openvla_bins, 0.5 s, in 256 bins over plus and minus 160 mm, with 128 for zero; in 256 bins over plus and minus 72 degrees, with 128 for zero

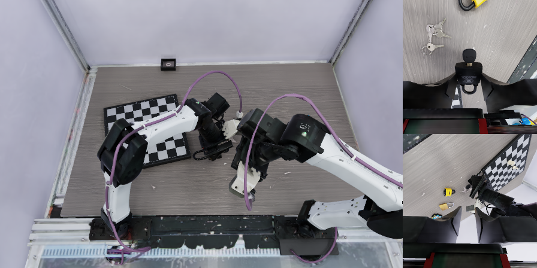R 119 54 761, -36 34 87, -86 -49 -16, 34. L 42 60 970, 41 48 78, 22 78 -59, 53. Camera 953, -3 -49 -87

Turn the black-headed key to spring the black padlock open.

131 131 128 128 128 128 102 130 168 150 129 125 131 38
